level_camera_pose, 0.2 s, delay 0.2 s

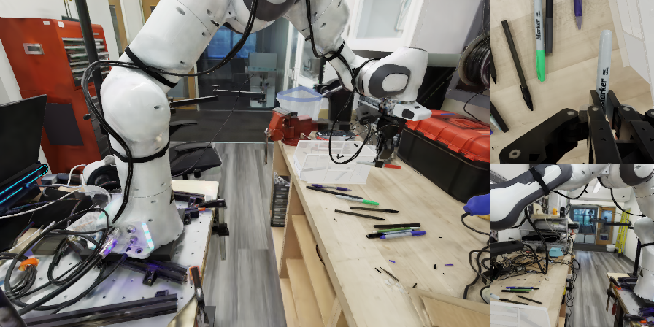R 456 348 711, 2 100 2, 32 -3 95, 11. Camera 469, 1 45 89, 100 -2 0
R614587428502600502532497595011

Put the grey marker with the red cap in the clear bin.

R603576438500600500496500600000
